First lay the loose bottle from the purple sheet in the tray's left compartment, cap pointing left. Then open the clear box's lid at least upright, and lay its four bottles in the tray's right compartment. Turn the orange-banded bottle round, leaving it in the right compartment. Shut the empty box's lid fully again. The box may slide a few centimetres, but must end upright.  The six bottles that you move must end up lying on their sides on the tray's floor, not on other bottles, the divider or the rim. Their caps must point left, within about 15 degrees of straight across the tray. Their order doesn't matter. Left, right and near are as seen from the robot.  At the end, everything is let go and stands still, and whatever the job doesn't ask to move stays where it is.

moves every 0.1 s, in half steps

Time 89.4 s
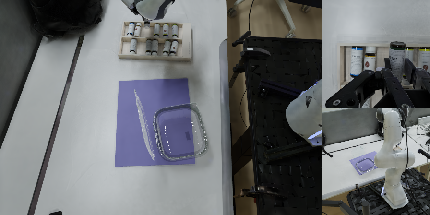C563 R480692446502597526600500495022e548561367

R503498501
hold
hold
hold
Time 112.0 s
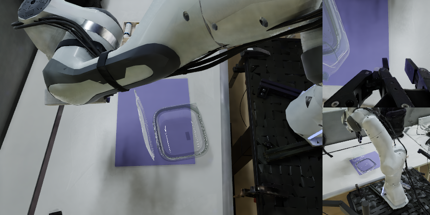C563 R450668339514599501401514505028e548555312

R548478390
R546480423
R544480448
R538480474
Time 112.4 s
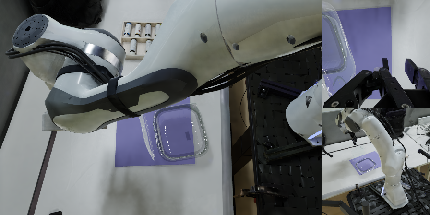C563 R452667326515599501401515505028e551553308

R534480490
R531480498
R531482501
R530482499
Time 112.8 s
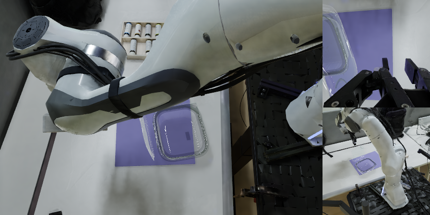C563 R453667325515599501401515505028e552553308

R530482499
R524482498
R516484496
R507488496
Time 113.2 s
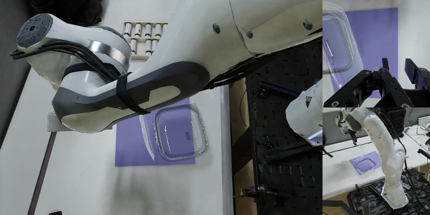C563 R457665325516599501401516505028e554550309

R502494499
hold
R494506501
R492508502
